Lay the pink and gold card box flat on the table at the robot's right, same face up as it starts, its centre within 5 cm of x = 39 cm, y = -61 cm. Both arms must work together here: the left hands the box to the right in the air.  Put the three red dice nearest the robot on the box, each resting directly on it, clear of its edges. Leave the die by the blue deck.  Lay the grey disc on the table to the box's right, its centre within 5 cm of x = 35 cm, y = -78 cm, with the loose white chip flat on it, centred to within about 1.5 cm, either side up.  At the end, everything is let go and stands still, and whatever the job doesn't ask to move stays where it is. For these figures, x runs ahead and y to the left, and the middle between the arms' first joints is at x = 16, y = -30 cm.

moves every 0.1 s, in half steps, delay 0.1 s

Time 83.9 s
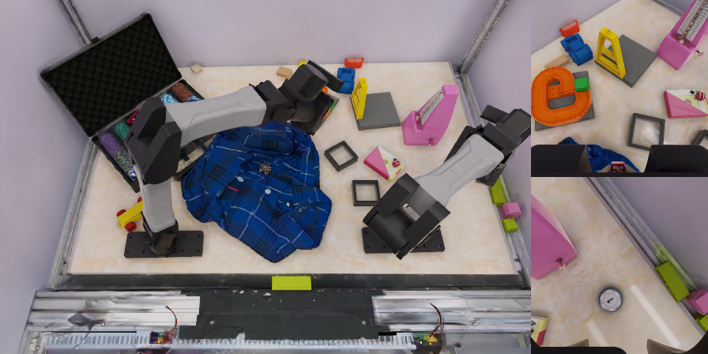C561 R618712372531584544582500443064 L532703403555570545565498424013

L581478479508528491490
L580478480506528494490
L583478478506530494490
L599478476506534494490
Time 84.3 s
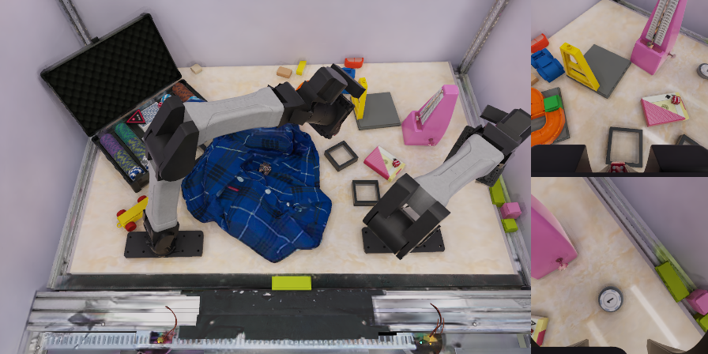C561 R618712372531584544582500443064 L544702401562568540555498416013

L599494467505538496490
L596510466504538499490
L575514472503532501490
L566530484501522504490
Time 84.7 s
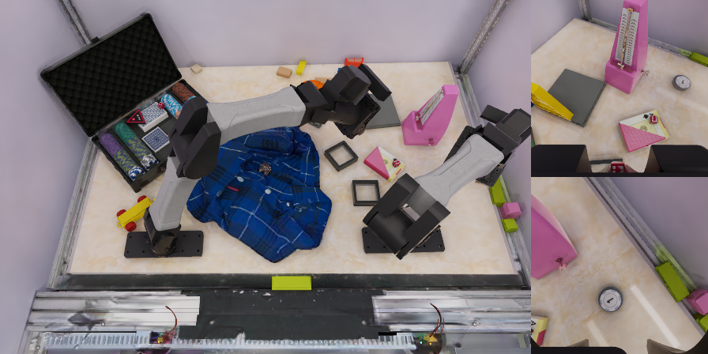C561 R618712372531584544582500443064 L560703399570565531541499409013

L562540491501516504490
L560540496501510502490
L553556496501508502490
L549562497501508502490
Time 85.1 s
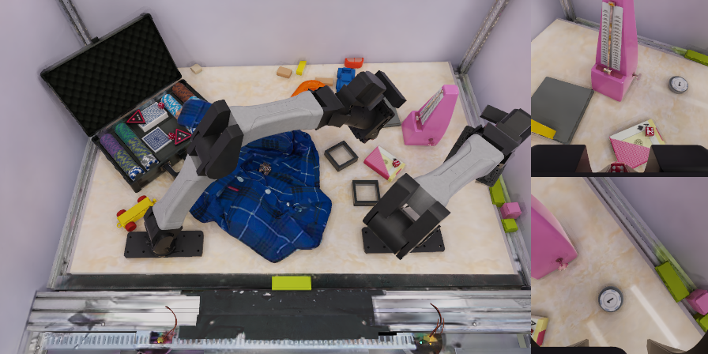C561 R618712372531584544582500443064 L567711400569566528538499408013

L552558500502506499490
L549534502503506495490
L542522500504506492490
L537512497505506490490
